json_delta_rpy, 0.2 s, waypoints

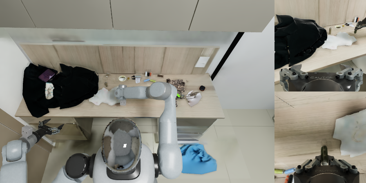R 646 13 54, 61 -8 -78, 13 99 0, 19. L 298 460 200, 77 -28 -58, -35 -94 -1, 101. Camera -137 -37 1195, 56 -2 -83, -1 -100 2

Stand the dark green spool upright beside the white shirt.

{"right": {"position": {"x": -1.7, "y": -0.2, "z": -9.7}, "rotation": {"roll": 0.2, "pitch": 0.4, "yaw": -0.2}, "grip": 0.13}}
